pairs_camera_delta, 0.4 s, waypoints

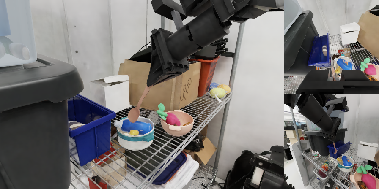R 23 -28 417, -66 32 68, 71 -4 70, 3. Camera 358, 0 -93 -36

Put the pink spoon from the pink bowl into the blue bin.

position x=-16 y=-16 z=-23 rotation rx=+6.0 ry=-5.2 rz=-4.2 grip=-3
